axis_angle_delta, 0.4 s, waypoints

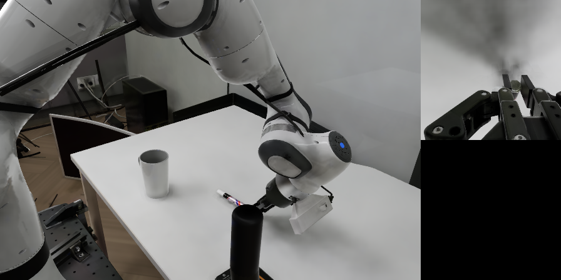R 551 -47 23, -4 56 -82, -100 -4 2, 15. Camera -14 -527 630, 57 68 -47, 77 -64 0

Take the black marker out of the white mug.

position: 0.4 0.5 -0.3; rotation: 0.94 -0.33 0.04 2.4; gripper: 0.0
